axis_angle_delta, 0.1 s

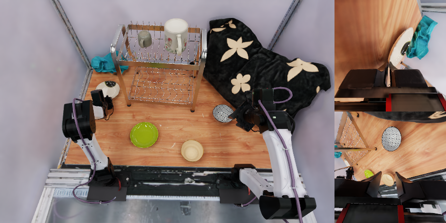R 215 -267 219, 57 5 -82, -52 -75 -41, 44. L 455 381 19, 73 26 -63, 60 22 77, 5. Camera -178 7 942, 51 2 -86, 2 -100 -2

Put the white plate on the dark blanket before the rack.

right position: 0.0 0.0 0.0; gripper: 4.4
left position: -0.4 -0.2 0.7; rotation: -0.32 0.80 -0.51 0.8; gripper: 0.0
